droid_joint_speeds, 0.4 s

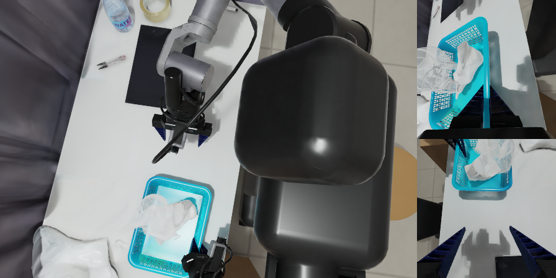R joints -56 -63 69 -122 -71 50 -107, 273 -58 115, 1 52 -85, 100 -4 -1, 103. L joints 6 85 -51 -118 -34 -4 65, 190 234 41, 31 -59 -74, -89 8 -44, 12. Camera 173 74 1059, 2 -16 -99, -99 -14 0

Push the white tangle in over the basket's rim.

[-0.14, 0.58, -0.04, 0.96, -0.64, -0.12, -0.93, 0.26, 0.01, -0.02, 0.01, 0.02, 0.00, -0.01, 0.01, 1.00]
